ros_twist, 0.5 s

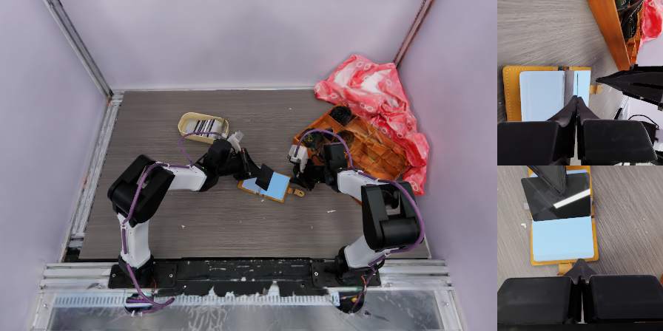R 306 -165 37, 33 75 -57, 91 -41 -1, 0. L 329 -58 50, 39 -79 -47, -18 -57 80, 1. Camera -158 -29 966, 49 1 -87, -1 -100 -2

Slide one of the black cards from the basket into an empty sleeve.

right_twist: {linear: {x: -0.002, y: 0.005, z: -0.024}, angular: {x: 0.00, y: 0.00, z: 0.00}}
right_gripper: {position: 0.000}
left_twist: {linear: {x: -0.007, y: 0.003, z: -0.013}, angular: {x: -0.03, y: 0.02, z: -0.10}}
left_gripper: {position: 0.000}
